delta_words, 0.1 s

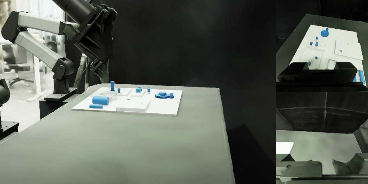R -80 96 809, 74 66 -12, -14 -1 -99, 73. L -133 254 1339, 71 71 4, 5 1 -100, 30. Camera 333, 0 22 97, 100 0 0

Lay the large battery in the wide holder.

R right 0 tipaway 0 L left 3 up 18 near 36 tipnear 1 cw 1 tipleft 1 open 1
